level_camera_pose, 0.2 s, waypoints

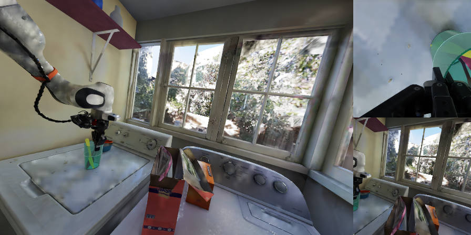R -390 285 529, -4 100 3, -84 -5 54, 4. Camera 418, 1 8 100, 99 -17 0
R402571382496600503416495554004

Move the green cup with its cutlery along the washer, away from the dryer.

R402562381495600503416495554000
